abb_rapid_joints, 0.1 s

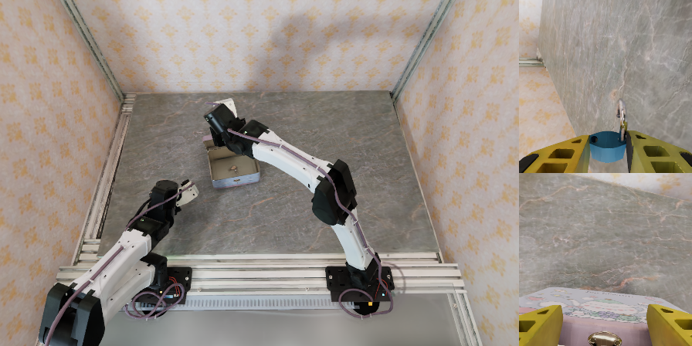R joints 52 125 119 -41 26 23, 417 96 200, 72 20 -66, 30 -95 3, 54. L joints -16 46 16 -11 -26 55, 260 294 89, 78 20 -59, -49 -38 -78, 23. Camera -169 3 955, 49 -1 -87, -1 -100 0
T_ROB_R: MoveAbsJ [51.5,125.2,119.3,-41.2,26.0,22.5], vmax, fine, tool0;
T_ROB_R: g_MoveTo 53.5;
T_ROB_L: MoveAbsJ [-16.1,46.4,16.4,-10.6,-26.4,54.5], vmax, fine, tool0;
T_ROB_L: g_MoveTo 23.1;

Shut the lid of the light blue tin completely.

T_ROB_R: MoveAbsJ [51.0,126.4,120.2,-38.6,28.7,24.4], vmax, fine, tool0;
T_ROB_R: g_MoveTo 53.7;
T_ROB_L: g_MoveTo 11.7;
